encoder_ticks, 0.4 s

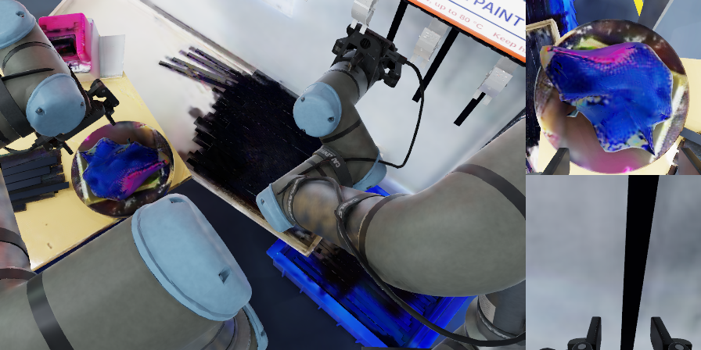R joints -53 -114 -125 -1 36 55, 640 -182 992, 72 -49 -49, -56 -83 1, 45. L joints -54 -94 -114 -70 89 175, 437 368 988, -12 -10 -99, -65 76 0, 88. Camera 44 39 1903, 33 1 -94, 2 -100 0
1446,751,623,2038,2455,2670,45,1428,975,753,1255,3056,4042,88

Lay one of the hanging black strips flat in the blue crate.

1446,751,623,2038,2455,2670,45,1428,995,782,1209,3056,4041,88
